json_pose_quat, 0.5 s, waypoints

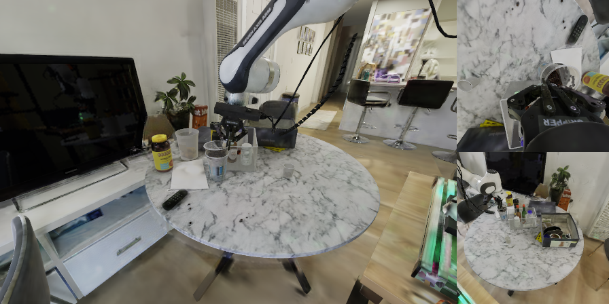R 637 236 151, 10 12 -99, 73 67 15, 4. Camera 158 645 442, 68 -58 -45, -65 -76 0
{"arm": {"position": [0.637, 0.236, 0.151], "rotation": [0.021, 0.398, 0.914, 0.072], "gripper": 0.004}}

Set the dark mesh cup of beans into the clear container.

{"arm": {"position": [0.644, 0.235, 0.138], "rotation": [0.033, 0.398, 0.914, 0.078], "gripper": 0.000}}
